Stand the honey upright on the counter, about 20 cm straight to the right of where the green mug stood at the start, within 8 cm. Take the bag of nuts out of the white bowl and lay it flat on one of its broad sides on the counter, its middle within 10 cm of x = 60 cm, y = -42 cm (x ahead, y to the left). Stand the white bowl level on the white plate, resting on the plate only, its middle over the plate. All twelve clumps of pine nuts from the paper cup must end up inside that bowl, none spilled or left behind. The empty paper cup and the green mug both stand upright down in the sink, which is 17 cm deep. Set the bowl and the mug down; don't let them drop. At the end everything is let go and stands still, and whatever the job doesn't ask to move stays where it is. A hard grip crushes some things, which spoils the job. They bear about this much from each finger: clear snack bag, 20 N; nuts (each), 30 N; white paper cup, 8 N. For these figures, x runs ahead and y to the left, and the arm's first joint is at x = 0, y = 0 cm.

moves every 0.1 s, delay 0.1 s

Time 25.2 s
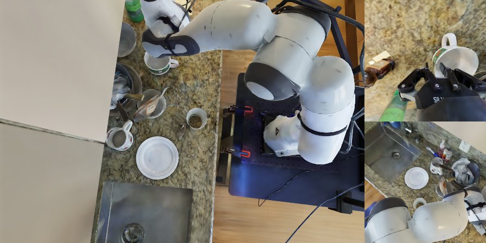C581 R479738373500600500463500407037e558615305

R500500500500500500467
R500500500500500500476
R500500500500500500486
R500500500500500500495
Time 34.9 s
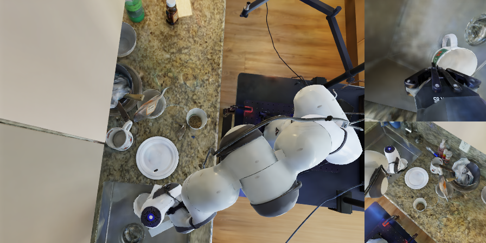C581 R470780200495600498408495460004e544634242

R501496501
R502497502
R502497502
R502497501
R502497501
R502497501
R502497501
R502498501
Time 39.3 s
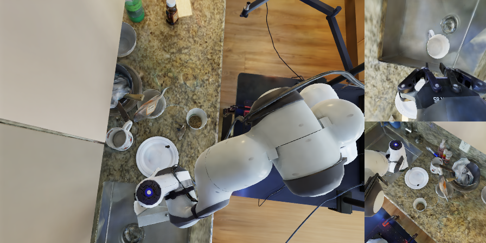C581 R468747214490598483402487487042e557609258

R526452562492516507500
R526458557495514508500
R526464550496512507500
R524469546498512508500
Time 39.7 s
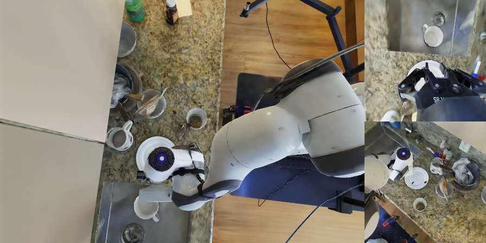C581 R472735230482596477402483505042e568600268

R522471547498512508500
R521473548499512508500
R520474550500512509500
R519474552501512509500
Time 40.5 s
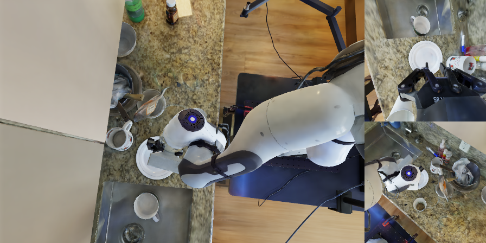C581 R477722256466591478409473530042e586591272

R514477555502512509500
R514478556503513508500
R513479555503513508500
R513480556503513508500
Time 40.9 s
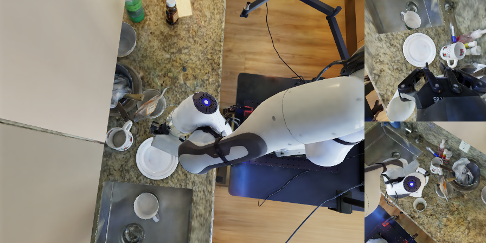C581 R478717269457588482415467541042e592589272

R512480556503513508500
R512481555503513507500
R511482556502514507500
R511483554502514507500
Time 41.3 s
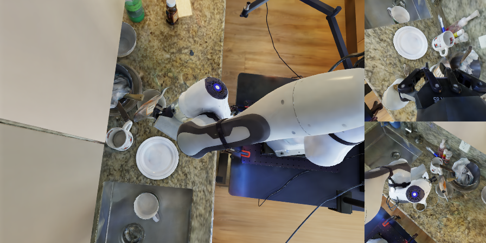C581 R479712283450585487423462552042e596588273

R511487542502511506500
R509489539502511505500
R507490536502511505500
R505491536502511504500
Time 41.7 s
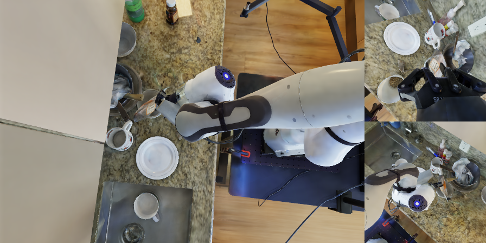C581 R480709294444583492431460560042e598588274

R504492532502509504500
R503496528501509503500
R502499525501510502500
R502502524501510502500
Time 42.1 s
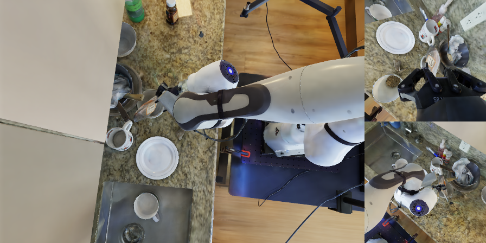C581 R479708300441581494438459567042e598588275

R501504523501509501500
R501506523501509501500
R501506524501509500500
R501507523501509500500
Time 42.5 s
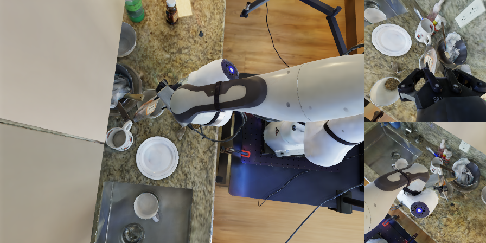C581 R478708302439579496443460572042e596588275

R503506521502507500500
R504505518503505499500
R506504516503504499500
R506503515503504499500
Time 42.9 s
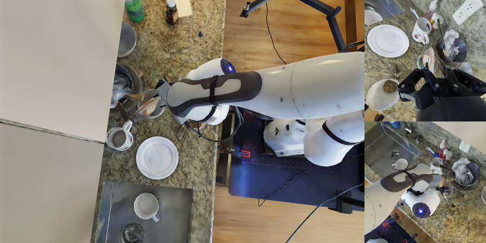C581 R477709304438579497446461575042e594589276

R507502514503504499500
R507502514503504499500
R506502511503503499500
R505502507
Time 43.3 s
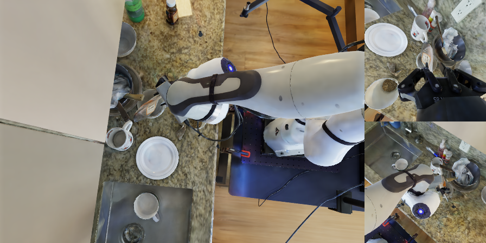C581 R478709307438579499448460576042e594589276

R503502502
R502501499
R501500498
hold
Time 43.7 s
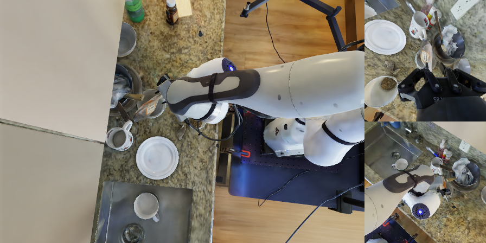C581 R479709308439579501449460576042e593589276

hold
hold
hold
R494510500
R487521500
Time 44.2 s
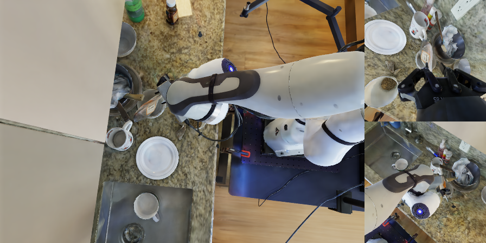C581 R479709308439579501449459576042e593589276

R480528500
R475530502
R474527503
R479519505
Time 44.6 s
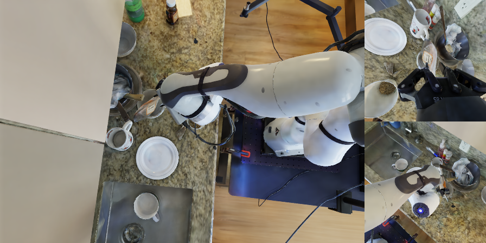C581 R476716306439579500449460576042e586591278

R481515506
R484511506
R485509506
R486508505
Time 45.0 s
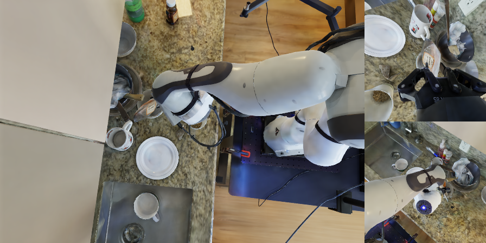C581 R472721306439580500448460576042e579594280

R487508505
R488508504
R488508504
R489506503
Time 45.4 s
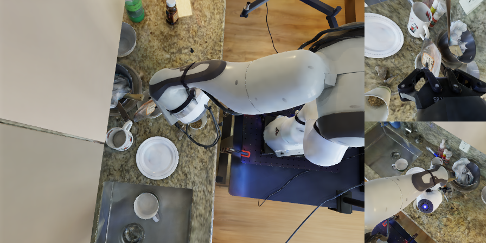C581 R470723307439579500448460576042e576595280

R491504502
R492502502
R494500502
R494500502
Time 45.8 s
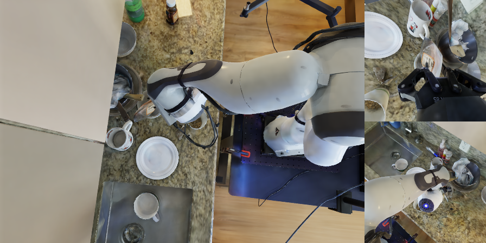C581 R469725307439580500448460576042e574596281

R495499502
R496500501
R497500501
hold
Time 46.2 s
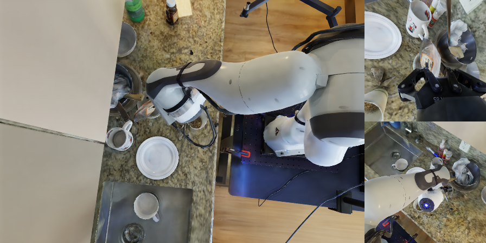C581 R468725308439579501449460576042e574596281

hold
hold
hold
hold
R500500499500499500472
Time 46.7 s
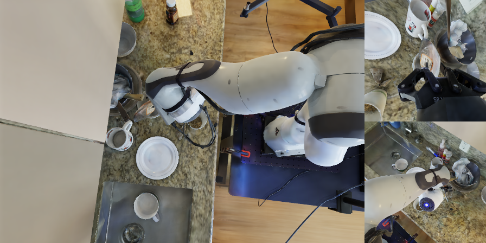C581 R468725308439579501449459576042e573596280

R500500499500499500472
R500500499500499500475
R500500499500499500485
R500500499500499500494
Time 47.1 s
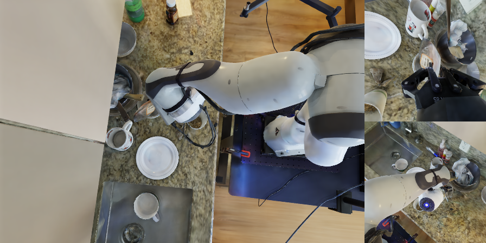C581 R468725308439579501449459576017e573596280

hold
hold
hold
hold
hold
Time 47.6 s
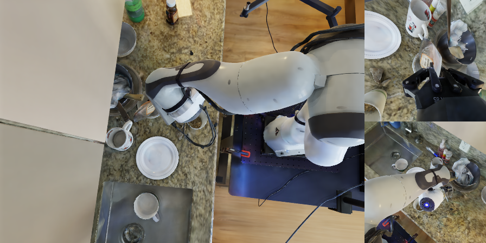C581 R468725308439579501448459575014e573597281

hold
hold
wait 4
R503488498
R505477497
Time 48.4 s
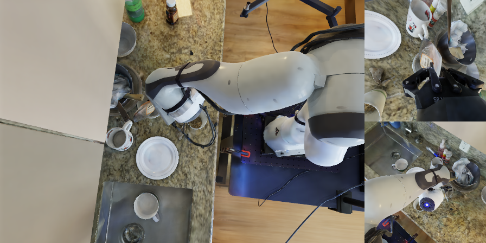C581 R467725308439579501448459575014e574596280

R510459493504501504500
R516444490509502507500
R518449492510502507500
R529457496508501506500
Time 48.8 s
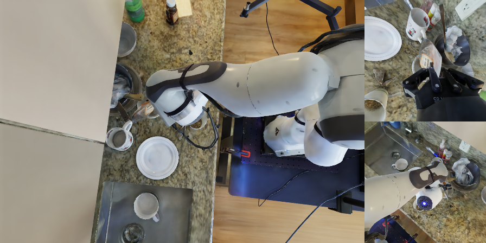C581 R468717306437577503449455574014e578594279

R539467501507501504500
R548477513506502502500
R551481520506502502500
R551483523505502502500
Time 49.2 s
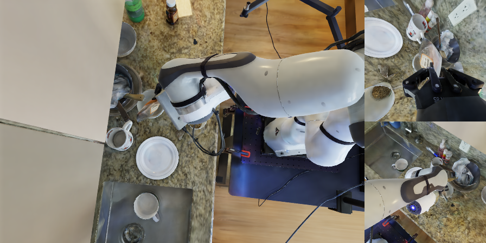C581 R476709306434574508451449571014e589590277

R544485530505503503500
R537485536505503505500
R530486540505503506500
R521487544506502506500
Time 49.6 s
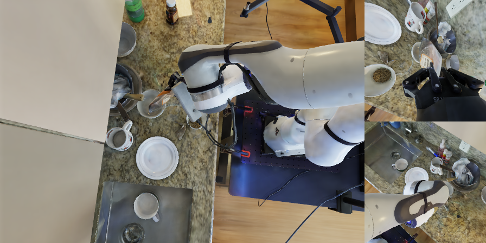C581 R487707315433573513454445569014e598588277

R513488546506502506500
R507489546507502506500
R501491547507501506500
R497493549507501505500
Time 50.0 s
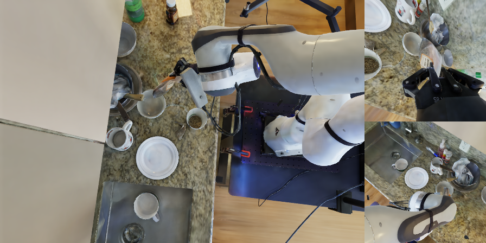C581 R491705329430569518458439567014e601588279

R494495550507501505500
R489498552508501504500
R485501553508501503500
R483504554508501503500
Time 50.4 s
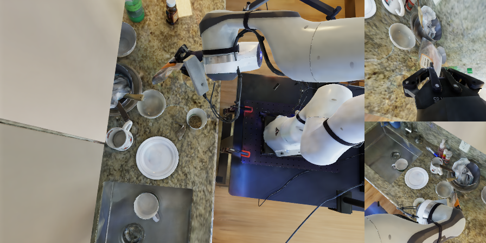C581 R491704342426563523462433564014e599588282

R481507554508500503500
R480510555508500502500
R480511555509500502500
R480514554509499502500
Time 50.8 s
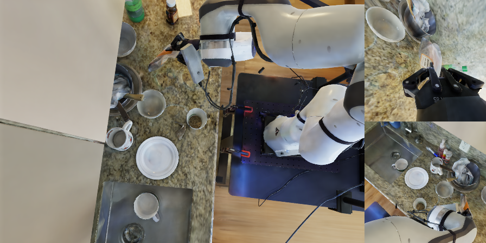C581 R486705355423559526465428560014e592590287

R479517553509498502500
R480519552508498502500
R480523550508497502500
R481525546508497502500
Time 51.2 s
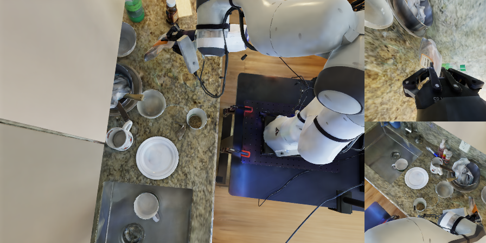C581 R482710368420554528467423554014e583594293

R483524541508497502500
R485522535507497501500
R489514527506498500500
R491512521506498500500
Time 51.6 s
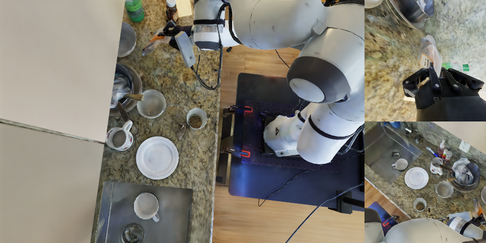C581 R478717377418550527467420550014e575600299

R493510518506498501500
R494510516505498501500
R496510516505498501500
R497509515505498501500
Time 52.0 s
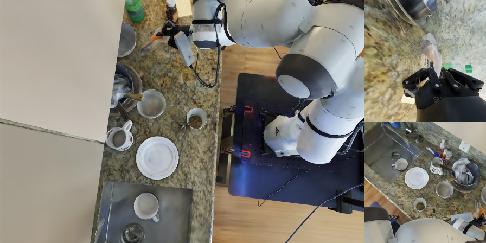C581 R476720380416548526467418547014e572603302

R497508515505498500500
R497507514505499500500
R497507514505499500500
R497504512505499500500
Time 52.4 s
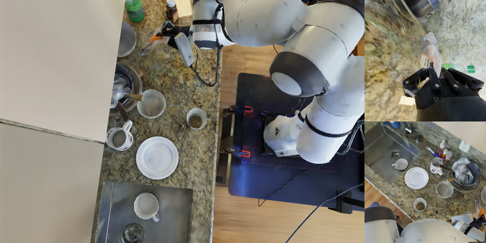C581 R475723381415547525467417545014e570605304

R498502512504500500500
R499500511504500500500
R499498511504500500500
R500498511504500500500
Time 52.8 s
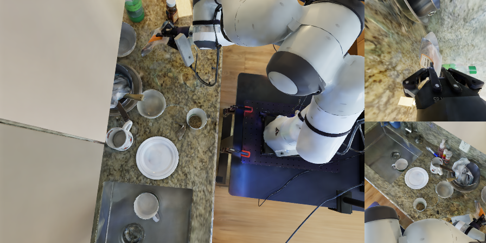C581 R475725381415547525467417544014e569606305

R500498511503501499500
R500499509
R499500506
R500501503
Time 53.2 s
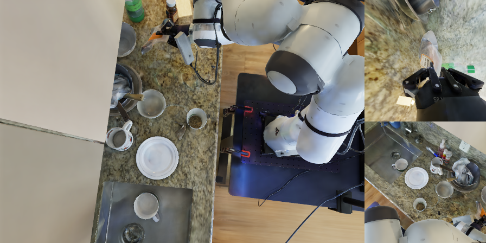C581 R475724384415546526467416542014e569606305

hold
hold
hold
hold
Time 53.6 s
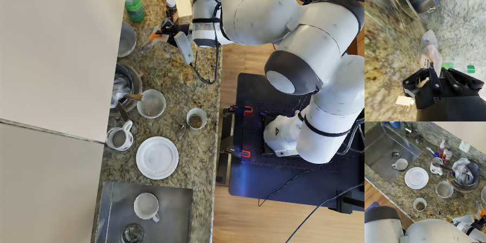C581 R475724384415546526467415542014e568607305

hold
hold
hold
R499499498
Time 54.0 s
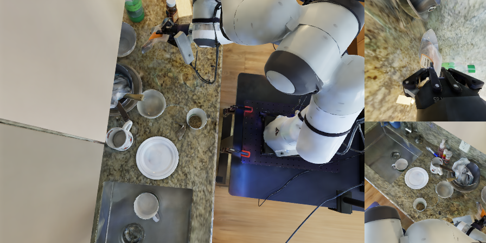C581 R475724384415547526467416542014e568607305

R499499498
hold
hold
hold
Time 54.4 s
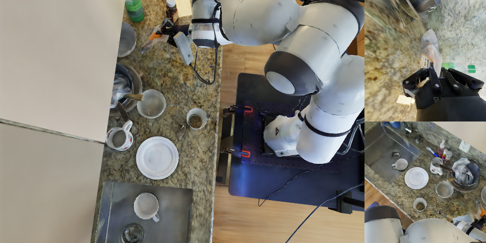C581 R475725384416547526467416542014e568607305

hold
R501504500502500502500
R501509500504500503500
R501513500504499504500
R500513498503498504500
R500513498503498504500
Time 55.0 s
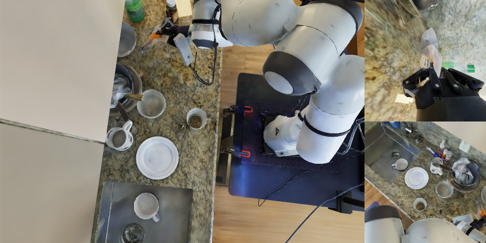C581 R475726385415545529468414540014e567607305

R501511498503499504500
R501510498503499505500
R501510498503499505500
R502511498503499505500
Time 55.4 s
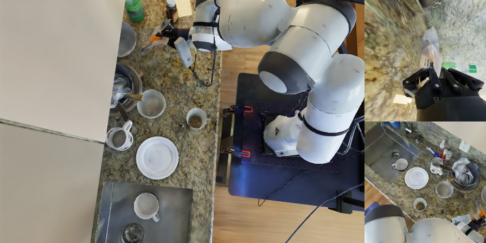C581 R474729385415543530469412537014e566609307

R502508498502499504500
R502505498501498504500
R501502498501498503500
R502500498501499503500
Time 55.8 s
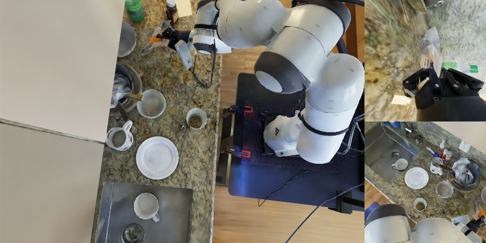C581 R474732385414541531471411535014e564611307

R502500498500499503500
R502500498500499503500
R502500498
R502501499
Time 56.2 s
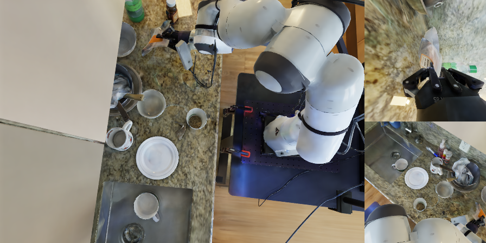C581 R474731384413539531472411535014e564611308

hold
hold
R504505497499500499520
R509511494499500499520
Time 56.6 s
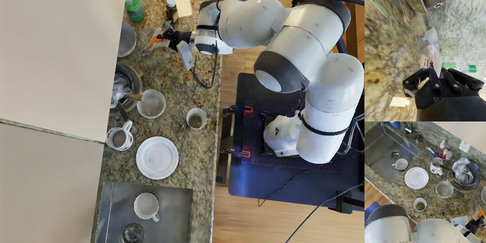C581 R475732384413538530473410535016e564611308

R512516491498500498517
R514519490498500498508
R522516484497500497500
R527512481497500497500
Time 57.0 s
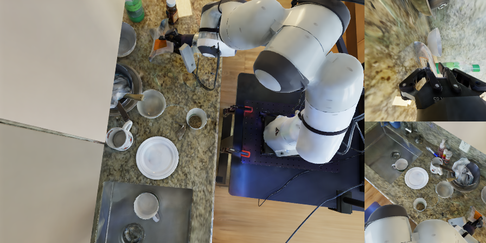C581 R478736382413540529471411536034e564611308

R524507483497500498500
R525501482497500498500
R524496482497500498500
R523494482497499498500
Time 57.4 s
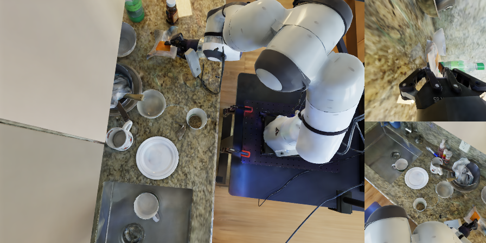C581 R484740378414542529470413539034e565610308

R521493483498499498500
R519493484498498498500
R516493486498498498500
R514494487498498498500
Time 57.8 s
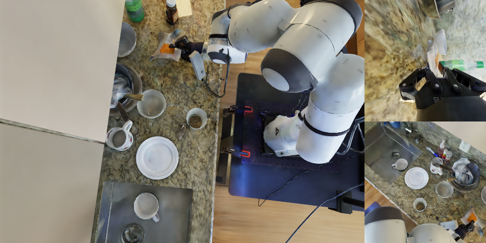C581 R489740374415544529469414541034e568608307

R513494488
R512494489
R512495489
R510495491
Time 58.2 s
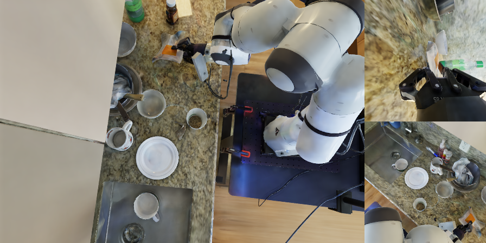C581 R492740372415545528469415541034e569606306

R508494493
R506494495
R504494495
R504494496
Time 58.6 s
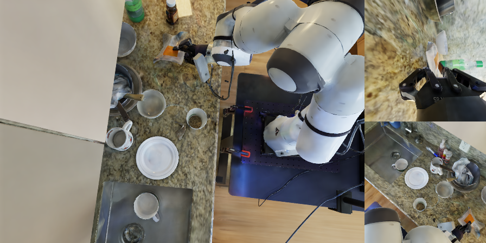C581 R493740371415545528468415542034e570606306

R504495496
R503495497
R503496498
R501498498
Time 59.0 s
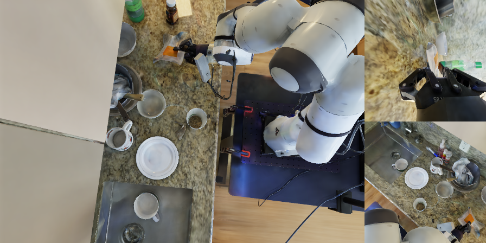C581 R494738370415545527467415541034e571605305

hold
hold
R499502500
R499502501
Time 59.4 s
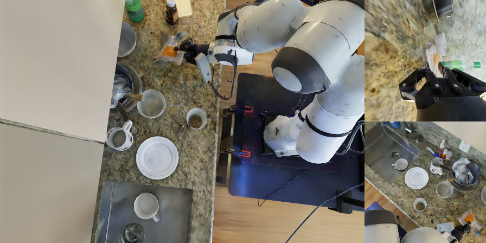C581 R494738370415545527468415541034e572604305

R499502501
R499502501
R499502501
R499501501
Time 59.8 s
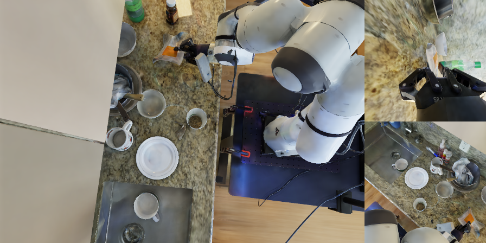C581 R494738370415545527468415541034e572604305

R498501501
R498501501
R498501501
R507490496499496496500
R516480492499492493500
R516472486499487489500
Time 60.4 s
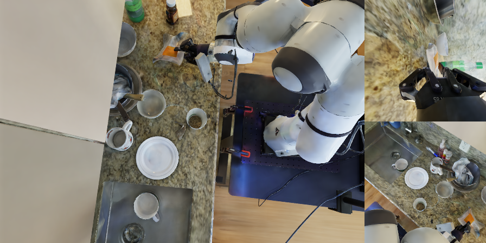C581 R495738369416548524464416541034e573603304

R513467483499485487500
R506468473499483485500
R500473465500481485500
R493479456500481484500
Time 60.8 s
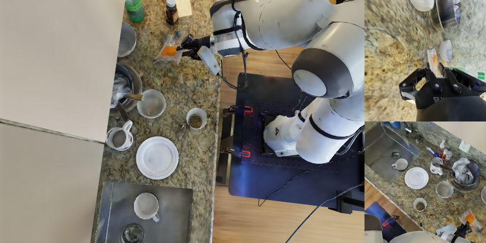C581 R498730366421561510445424534034e580598300

R489485450500481484500
R488490446501481484500
R488492445502481485500
R494496455501486488500
